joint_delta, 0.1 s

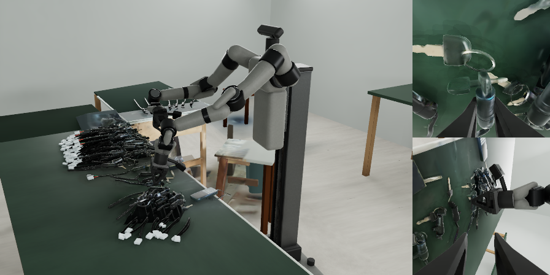R joints -24 36 -10 -79 -92 -86 19, 455 -156 178, 6 91 -41, 1 42 91, 27. L joints -51 6 -48 -41 -109 -55 -18, 562 103 40, 24 -2 -97, 18 98 2, 17. Camera 931 1691 829, -33 -88 -34, -94 35 0

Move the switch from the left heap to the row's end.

R500500500500500500500499 L510491508508482507512485
